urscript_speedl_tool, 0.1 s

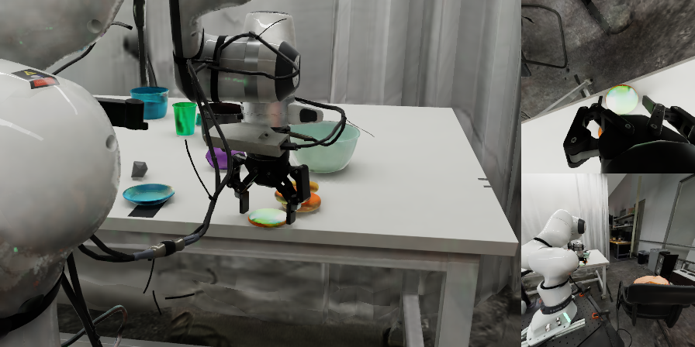R 11 437 1034, -1 100 -1, -86 0 50, 88. Camera 442, 0 33 95, 100 0 0

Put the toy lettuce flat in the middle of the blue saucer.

speedl(in_tool([-0.004, 0.001, -0.003, 0.00, 0.00, 0.00]), a=5)
rq_move(0)
